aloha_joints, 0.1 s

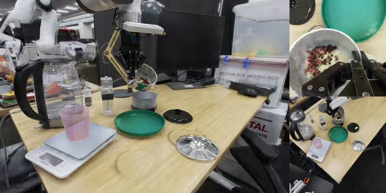R joints -7 29 -1 -98 -3 124 -70, 647 -118 167, -6 -8 -100, -88 47 2, 9. Camera 142 -441 290, 84 44 -32, 47 -88 3
[-0.130, 0.500, -0.025, -1.710, -0.053, 2.163, -1.219, 0.10]

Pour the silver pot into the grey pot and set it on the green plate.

[-0.165, 0.585, 0.046, -1.600, 0.027, 2.185, -1.354, 0.00]
